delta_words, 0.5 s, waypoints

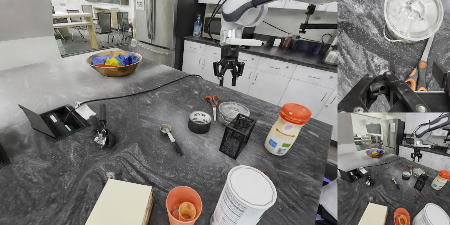R 276 320 688, 3 90 -43, -98 -6 -18, 57. Camera 436, 2 58 82, 100 -3 0

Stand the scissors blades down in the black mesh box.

R left 35 down 28 away 25 tipnear 10 cw 21 tipright 4 open 1
